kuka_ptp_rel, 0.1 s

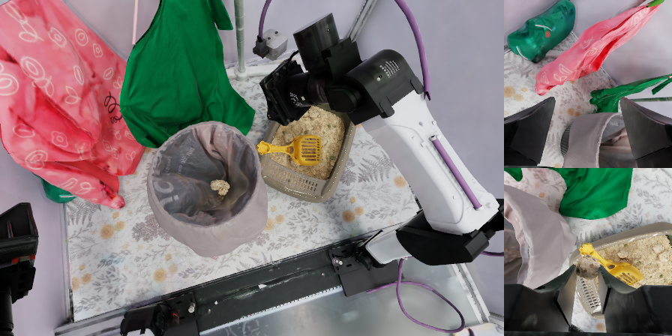R joints 20 103 116 -64 -14 -5, 389 -123 298, 50 43 -75, 54 -83 -11, 27. L joints -5 49 82 -52 -24 -48, 241 334 415, 89 35 -30, 46 -65 61, 87. Camera 144 -1 767, 26 -7 -96, -27 -96 0

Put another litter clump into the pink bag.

R: PTP_REL {A1 2.42, A2 1.29, A3 3.61, A4 -1.30, A5 0.48, A6 -0.02}
R: GRIP(20.8)
